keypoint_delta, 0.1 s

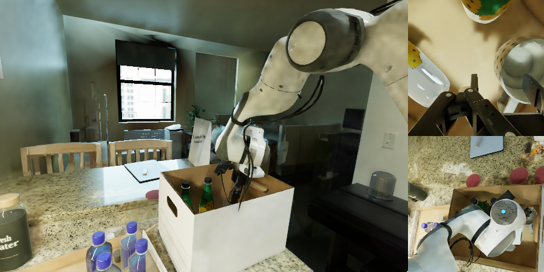R 139 442 758, -17 99 4, 28 1 96, 57. Camera 549, 1 19 98, 100 -4 0

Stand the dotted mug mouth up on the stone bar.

R494535508503501504500501496
